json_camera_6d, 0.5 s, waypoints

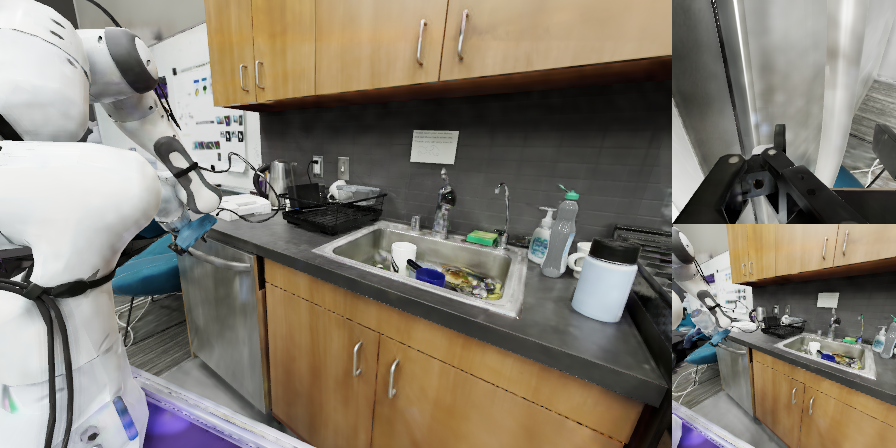R -520 87 1012, 0 59 81, -51 69 -51, 65. Camera 319, 2 -96 -28
{"arm": {"position": [-0.520, 0.087, 1.012], "rotation": [0.860, 0.411, -0.303, -0.510, 0.695, -0.507], "gripper": 0.065}}

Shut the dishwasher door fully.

{"arm": {"position": [-0.523, 0.065, 0.954], "rotation": [0.860, 0.409, -0.306, -0.511, 0.687, -0.517], "gripper": 0.088}}
